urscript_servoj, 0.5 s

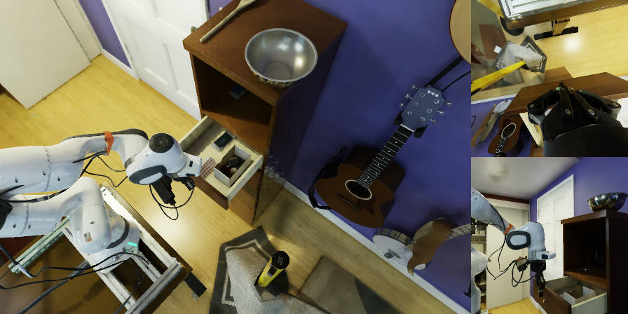R joints -22 -38 6 -168 5 135 -12, 314 -96 196, 9 -3 -100, 14 99 -2, 0. Camera 116 -532 1284, 33 31 -89, 68 -73 0
servoj([-0.3900, -0.6622, 0.1070, -2.9359, 0.0896, 2.3621, -0.2014])
rq_move(255)

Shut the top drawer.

servoj([-0.3238, -0.4074, 0.1081, -2.7990, 0.1399, 2.6113, -0.2205])
rq_move(254)
